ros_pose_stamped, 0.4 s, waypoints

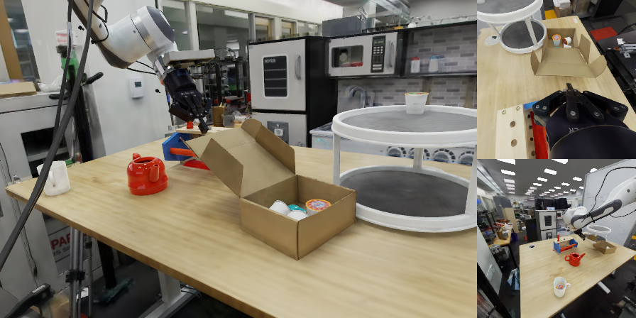R 614 71 167, -20 -62 -76, -95 31 1, 0. Camera 4 -434 326, 79 53 -30, 53 -84 -8
pose: {position: {x: 0.6144, y: 0.0714, z: 0.1675}, orientation: {x: 0.553, y: -0.757, z: 0.202, w: 0.283}}
gripper: {position: 0.0001}

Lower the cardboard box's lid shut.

pose: {position: {x: 0.6041, y: 0.0403, z: 0.1428}, orientation: {x: 0.558, y: -0.756, z: 0.202, w: 0.276}}
gripper: {position: 0.0002}
